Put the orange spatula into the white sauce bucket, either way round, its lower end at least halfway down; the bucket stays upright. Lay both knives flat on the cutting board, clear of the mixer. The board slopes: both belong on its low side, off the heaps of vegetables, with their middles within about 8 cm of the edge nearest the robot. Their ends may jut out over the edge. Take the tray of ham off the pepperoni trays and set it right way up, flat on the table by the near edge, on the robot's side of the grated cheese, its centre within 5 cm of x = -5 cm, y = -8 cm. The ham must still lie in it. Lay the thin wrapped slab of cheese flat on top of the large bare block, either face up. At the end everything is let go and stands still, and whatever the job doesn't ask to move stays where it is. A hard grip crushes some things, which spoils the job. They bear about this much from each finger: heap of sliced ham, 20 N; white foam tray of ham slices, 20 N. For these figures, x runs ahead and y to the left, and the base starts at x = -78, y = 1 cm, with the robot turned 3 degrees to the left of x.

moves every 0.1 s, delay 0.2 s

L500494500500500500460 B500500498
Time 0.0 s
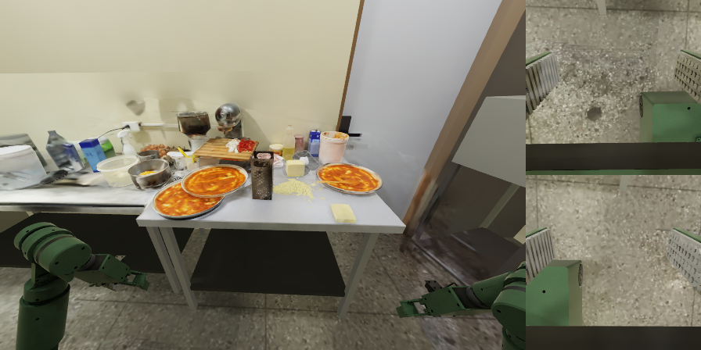C528 R608652318501595530600498501085e616639268 L393651338502596527600498498087e387634283 E500528

L500488500500500500460
L500492501500500500464
L500498501500500500485
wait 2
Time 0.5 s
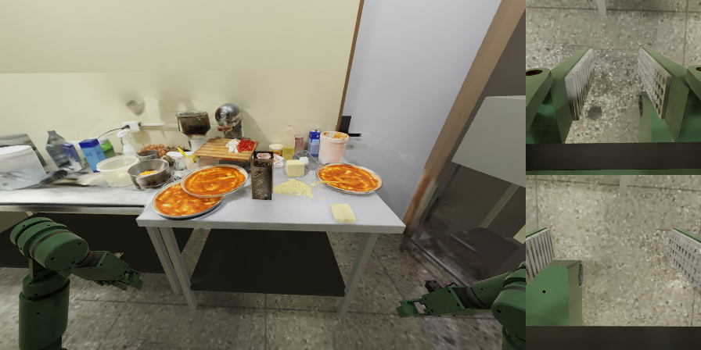C528 R608652318501595530600498501085e616639269 L393648338502596527600499498035e387633285 E500528

hold
hold
L498501500e498500499
L494502500500502502500e492500498
L488504501498505503500e485499498
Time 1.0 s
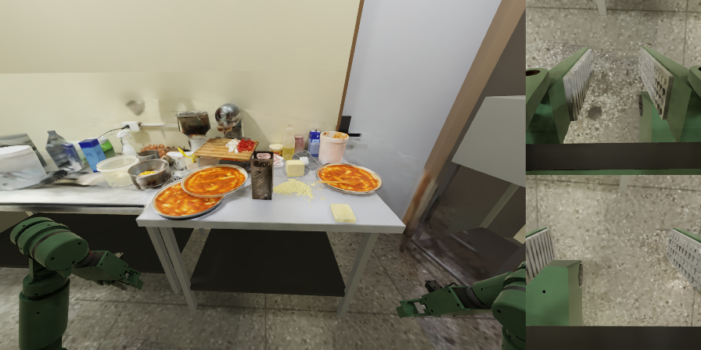C528 R608652318501595530600498501085e616639269 L392648338502596527600498498038e386632285 E500528

L481506501497507504500e477497497
L475507500497508506500e470495495
L470508499495510506500e465493493
L465508498494511506500e460489492
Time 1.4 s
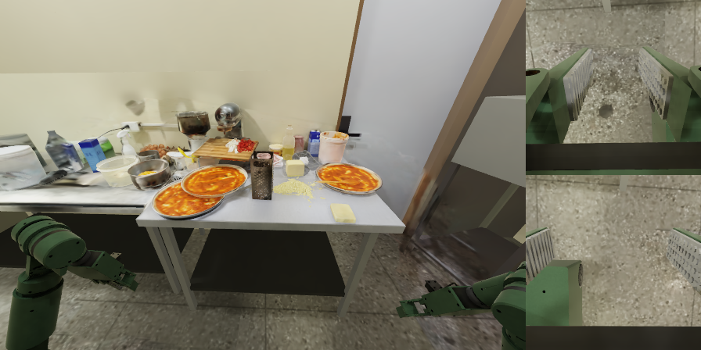C528 R608652318501595530600498501085e616639269 L385651338498597523599505488038e376631284 E500528

L461507496494511506500e456485489
L458505493493511505500e453481487
L455501491492511504500e452475486
L453497489492511503500e451470484
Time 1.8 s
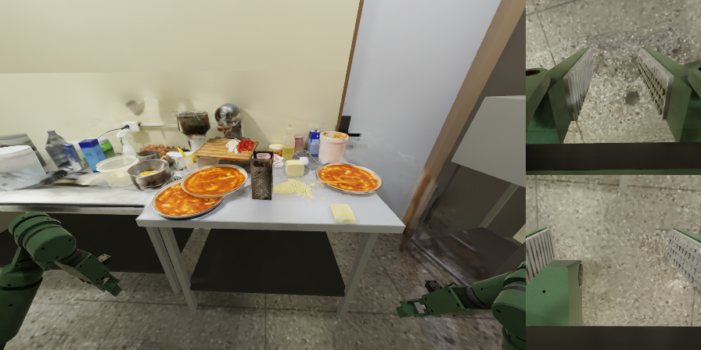C528 R608652318501595530600498501085e616639269 L369654337494599515594511469038e358624279 E500528

L453493487493510502500e452465481
L455487486494510501500e455460479
L457480486495509499500e458455479
L460474487496507498500e463450478
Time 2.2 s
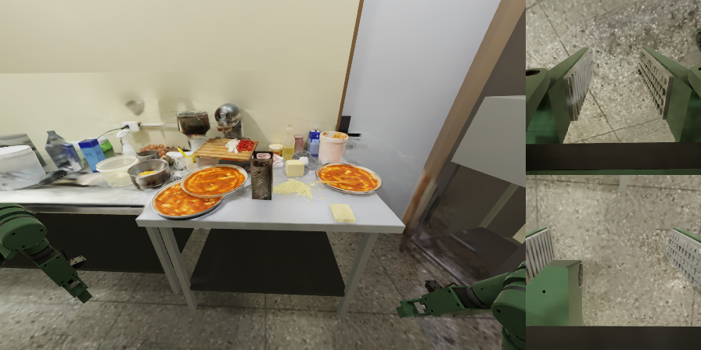C528 R608652318501595530600498501085e616639269 L347649331494600504586507450038e335606270 E500528

L465468489498507497500e468446477
L471461492501507496500e473444477
L476455495502506497500e479442477
L482451498504506497500e486441479
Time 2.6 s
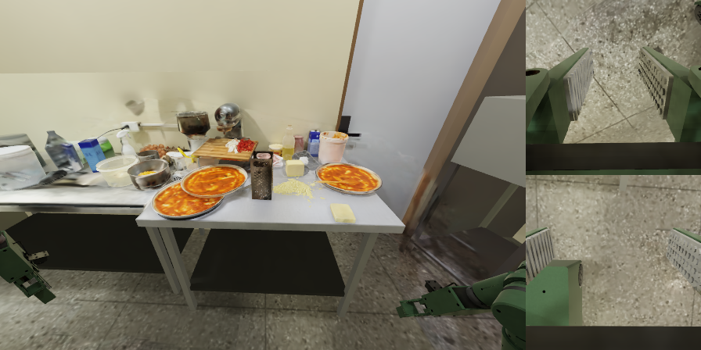C528 R608652318501595530600498501085e616639269 L334637328500600503581502441038e323586262 E500528

L488446502506506496500e491443478
L494445505507506497500e497444481
L499443508509506498500e502447481
L504444509509506498500e506451483
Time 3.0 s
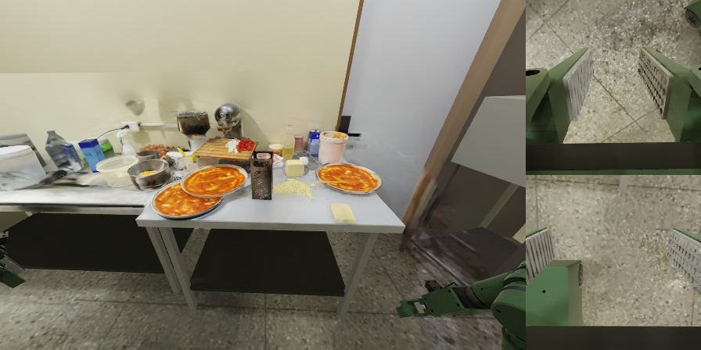C528 R608652318501595530600498501085e616639269 L330613329506599511575503433038e318561253 E500528

L508448509508506499500e508455486
L511448510510506500500e510460487
L513454510509505500500e511466489
L512460509507505500500e511471492
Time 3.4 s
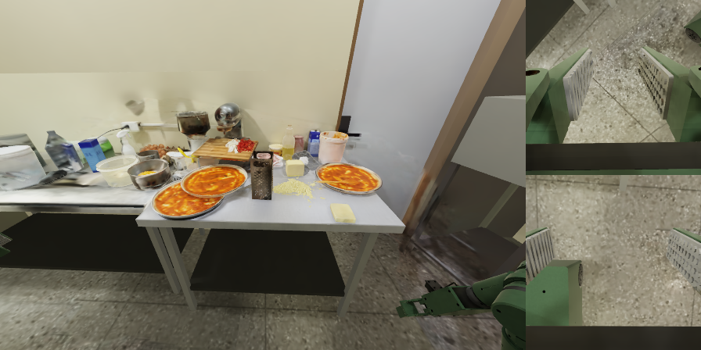C528 R608652318501595530600498501085e616639269 L334589333511596525568511427038e321541247 E500528

L511470507505504500500e510477494
L508479505504503500500e507485495
L504488503503502501500e504492497
L502496501e501497499
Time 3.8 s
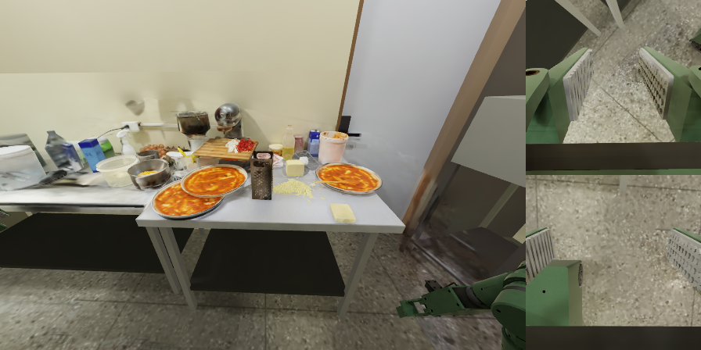C528 R608652318501595530600498501085e616639269 L338575336513594533563518425038e325531243 E500528

hold
hold
hold
hold
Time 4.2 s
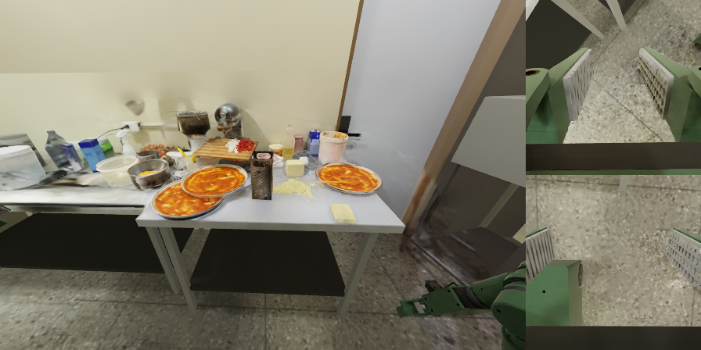C528 R608652318501595530600498501085e616639269 L339574337513593534563519424038e326529244 E500528

B504498496
B509495493
B513493490
B516491488
B517490487
B517490486
B517490486
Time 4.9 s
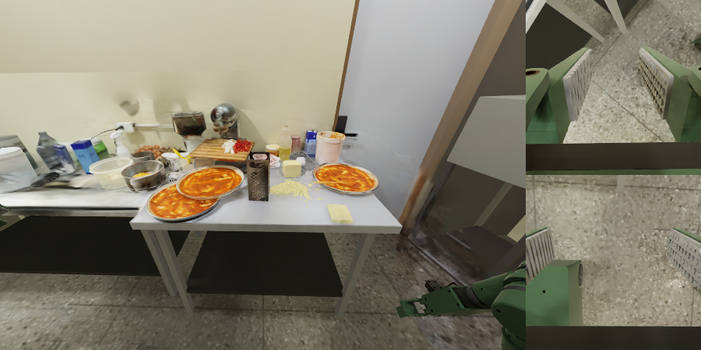C528 R612652320501595530600498501085e619639271 L342574337512593534563519425038e329530243 E500528

B517490486
B517490486
B517490487
B517490487
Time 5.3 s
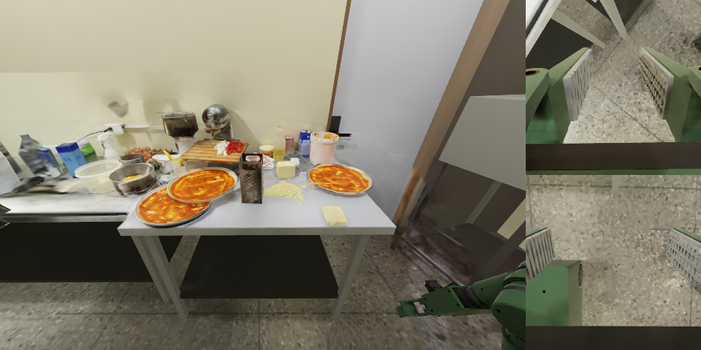C528 R615652316501595530600498501085e622638267 L345574334512593534563519425038e332529240 E500528

B517490487
B517491486
B517491486
B517491486
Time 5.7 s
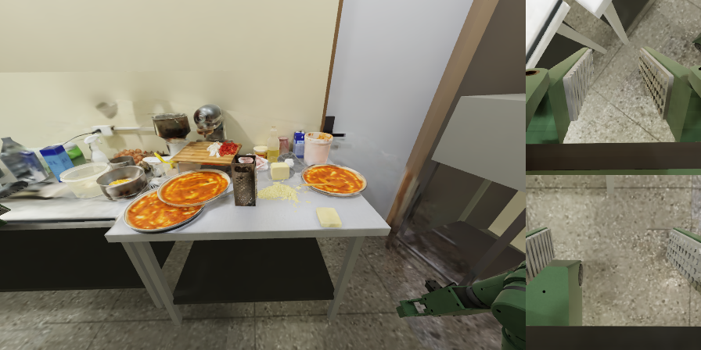C528 R610654318501595530600498501085e618641269 L341576336512593534563519425038e328531242 E500528

B517490486
B517490487
B517490487
B517490487
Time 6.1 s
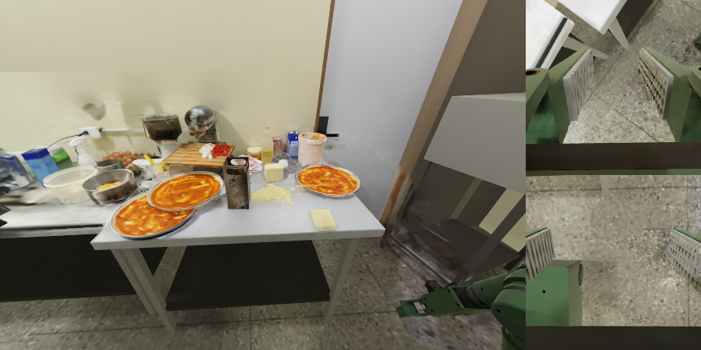C529 R607654319501595530600498501085e615641270 L338576337512593534563519425038e325532243 E500528

B517490486
B517490486
B517490486
B517491486
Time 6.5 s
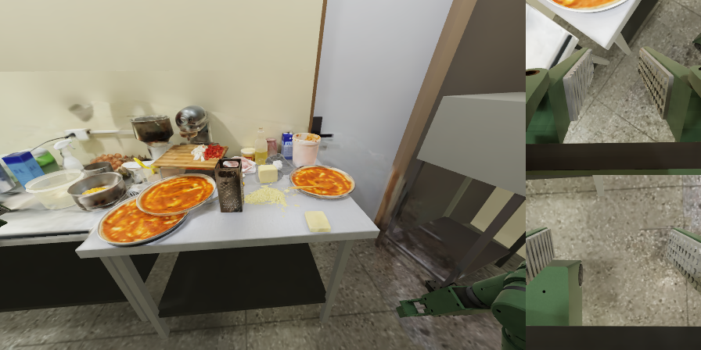C529 R609653317501595530600498501085e617640268 L340575336512593534563519425038e326530242 E500528

B517491486
B517491486
B517490487
B517490487
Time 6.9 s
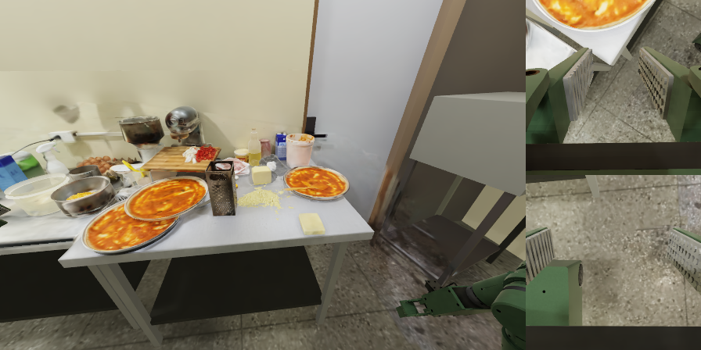C528 R611651319501595530600498501085e619638270 L342573338513593534563519424038e329529244 E500528

B517490487
B517490486
B517490486
B517490486
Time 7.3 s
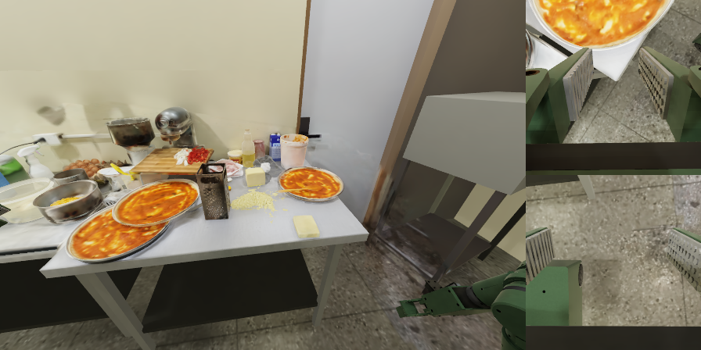C528 R612648322501595530600498501085e620635273 L343571340512593534563519425038e330526246 E500528

B517491486
B517491486
B517491486
B517490487
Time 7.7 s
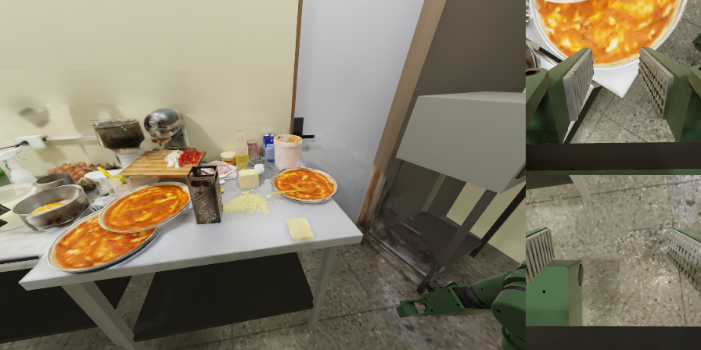C528 R612651321501595530600498501085e619637272 L343573338512593534563519425038e329528244 E500528

B517490487
B517490487
B518491486
B518491486
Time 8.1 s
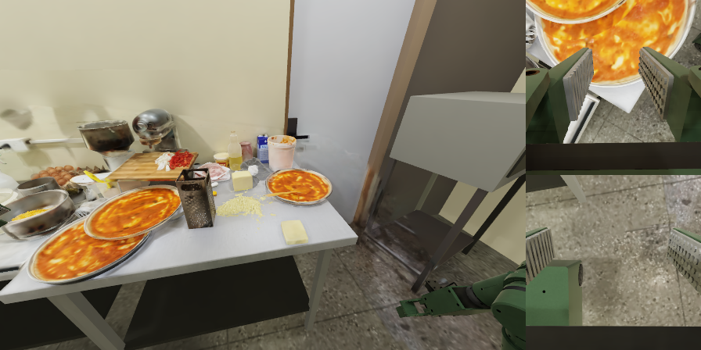C528 R610649320501595530600498501085e618636271 L341571339513593534563519424038e327526245 E500528

B518491486
B517490486
B517490486
B517490486
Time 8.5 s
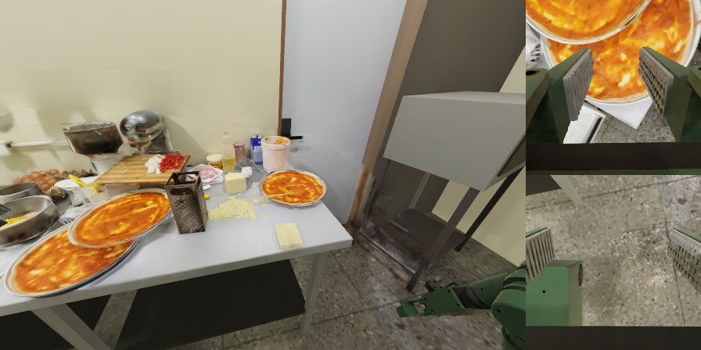C529 R609652319501595530600498502085e616638270 L339574336512593534563519425038e326529242 E500528

B517491486
B517491487
B517491487
B517490487
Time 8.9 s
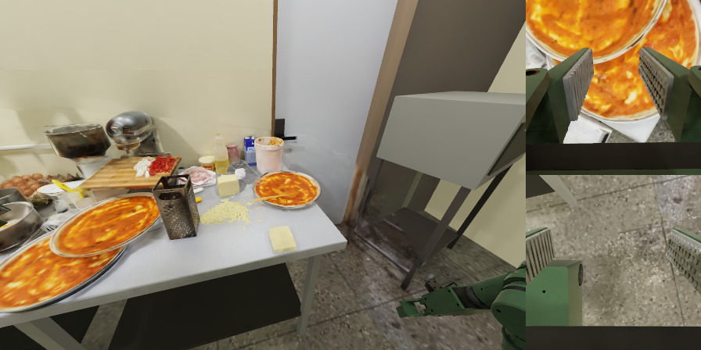C528 R614655317501595530600498501085e622641268 L345577336513593534563519424038e331532242 E500528

B517490486
B517490486
B517491486
B517491486
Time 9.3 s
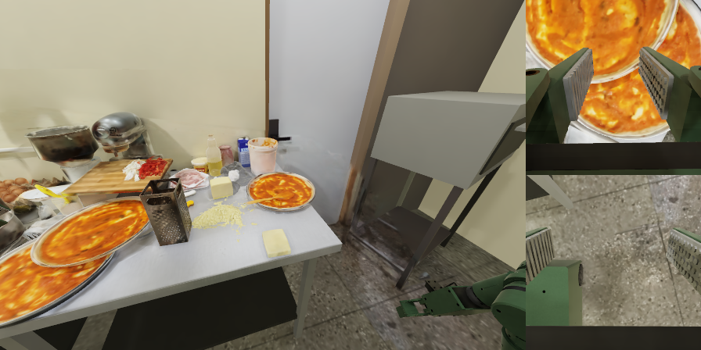C528 R611652317501595530600498501085e619639268 L342574335512593534563519425038e329530241 E500528

B518491486
B518491486
B518490487
B517490487
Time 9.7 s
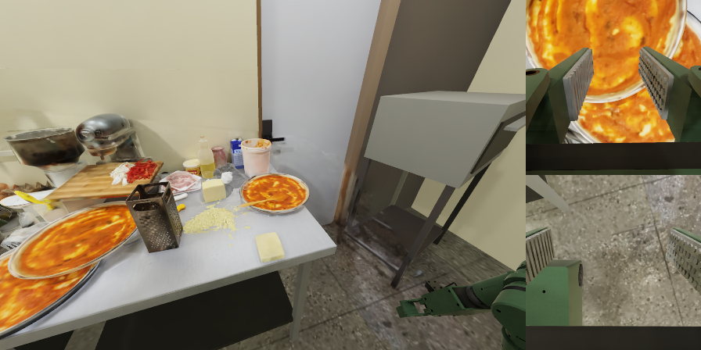C528 R612649318501595530600498500085e619636269 L343571339513593534562519424038e329526245 E500528

B517490487
B517491486
B517491486
B517491486
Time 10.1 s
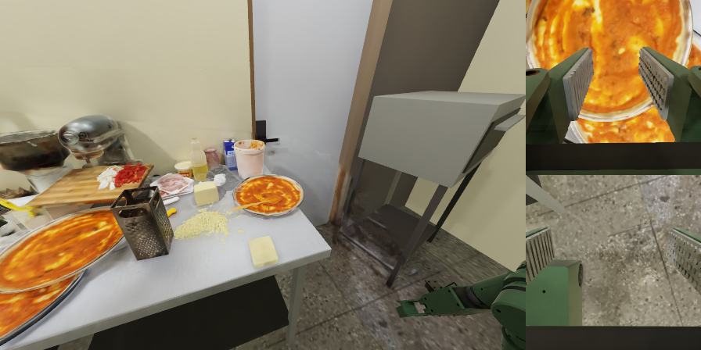C528 R610654317501595530600498501085e617640268 L340576336513593534563519424038e327531243 E500528

B517491486
B517491486
B517490486
B518490487
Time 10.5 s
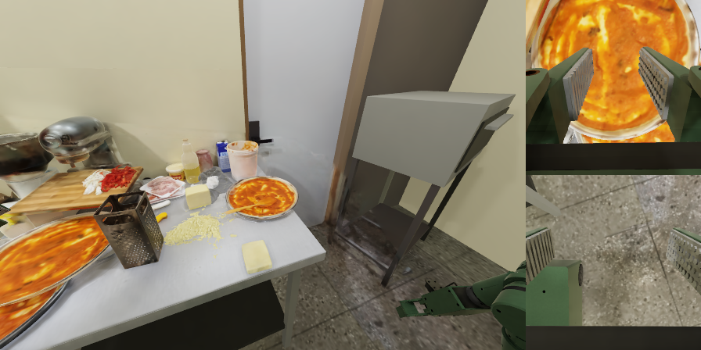C528 R610654319501595530600498501085e618641270 L341576336512593534563519425038e328531242 E500528

B518490487
B518491487
B517491486
B517491486
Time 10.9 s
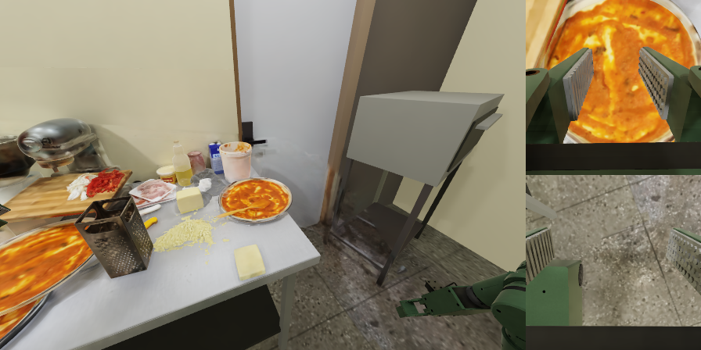C528 R608650317501595530600498500085e615637268 L338572338513593534562519424038e324527244 E500528

B517491486
B517491486
B517491486
B517491486
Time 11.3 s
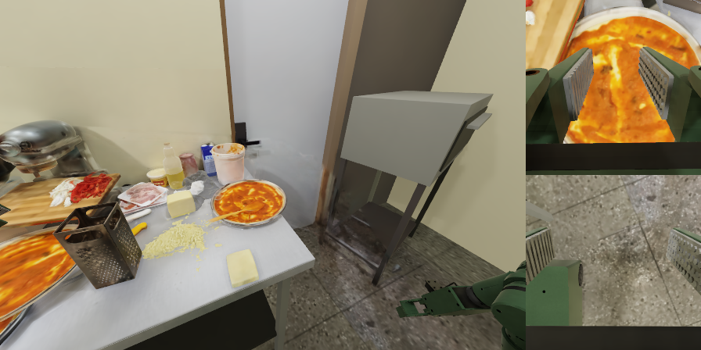C529 R608652317501595530600498500085e615639268 L339574338513593534562519424038e325530244 E500528

B517491487
B518491487
B518490486
B518490486
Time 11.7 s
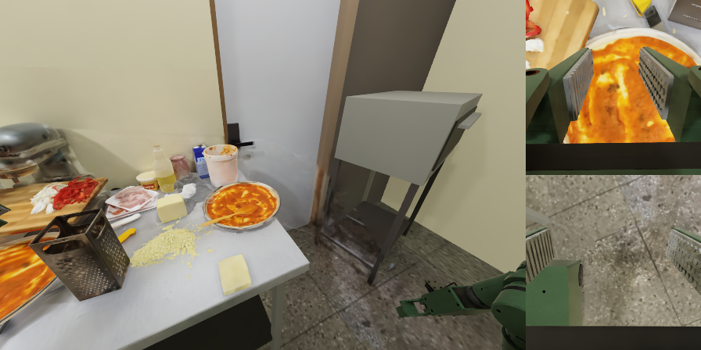C528 R607656317501595530600498501085e615643268 L338578335512593534563519425038e325534241 E500528

B518490486
B517491486
B517491487
B517491487
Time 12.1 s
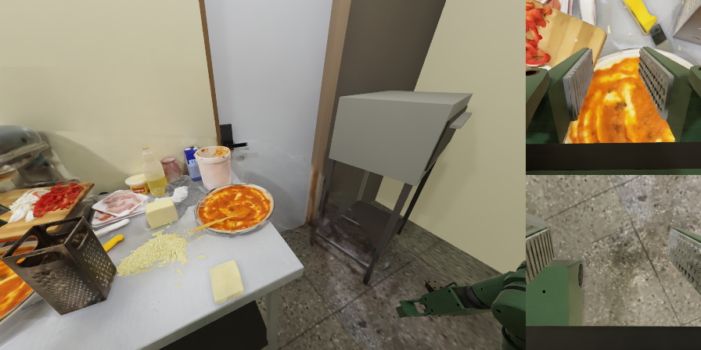C529 R607650314501595530600498501085e615637265 L338573331512593534563519425038e325528237 E500528

B517491487
B517491487
B517491486
B517491486
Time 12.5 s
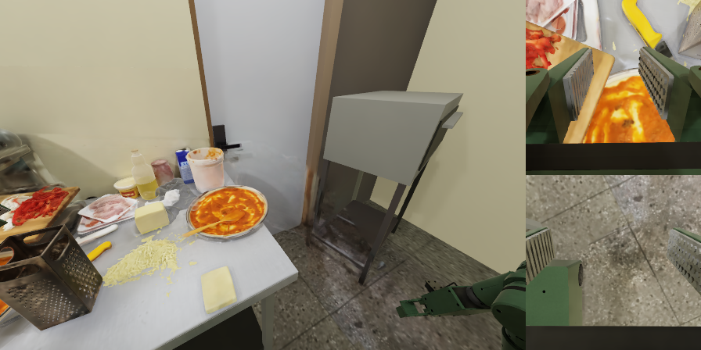C529 R609654318501595530600498501085e617641269 L340576337513593534563519424038e326531243 E500528

B518491486
B518491486
B518491486
B517491486
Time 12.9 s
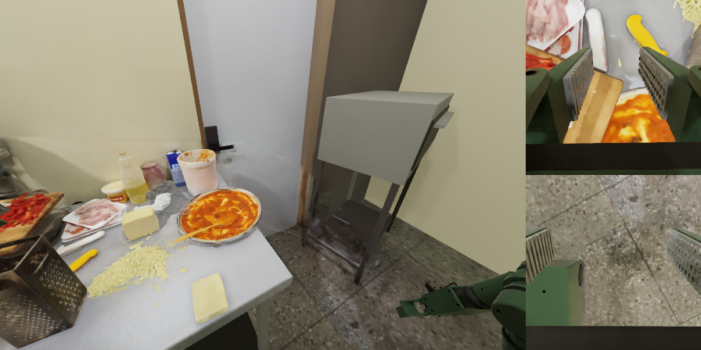C528 R612651318501595530600498500085e619638269 L343573338513593534562519424038e329529244 E500528

B513493490
B508495494
B504498497
hold
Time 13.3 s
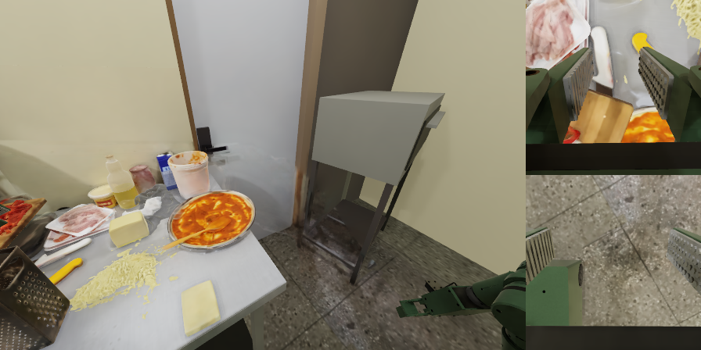C528 R612651316502595530600498499085e618638266 L342573338513593534562519424038e327529244 E500528

hold
hold
hold
E675549
E675549
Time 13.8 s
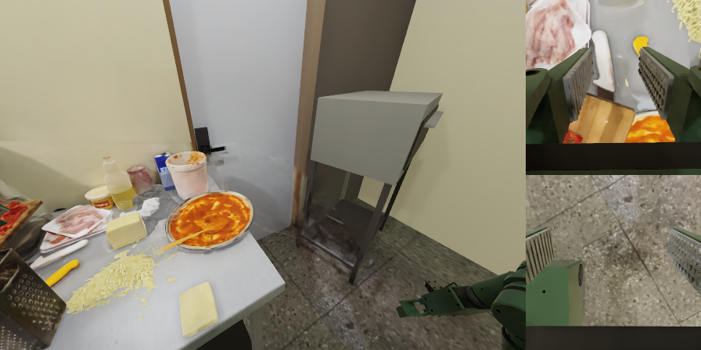C528 R611651315502595530600498500085e618638266 L342573337513593534562519424038e327529243 E508531

E628517
E557501
E513501
hold
